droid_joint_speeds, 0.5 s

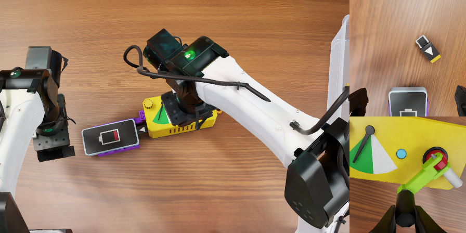R joints 41 111 94 -72 1 19, 277 -11 124, 0 -1 -100, 35 -94 1, 17. L joints 0 87 59 -65 -7 -102, 241 270 100, -4 11 -99, 98 22 -2, 80. Camera 19 35 906, 31 -2 -95, -1 -100 1

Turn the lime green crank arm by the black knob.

[-0.02, 0.15, 0.21, -0.06, 0.00, -0.02, 1.00, 0.00, 0.00, 0.00, 0.00, 0.00, 0.00, 0.15]
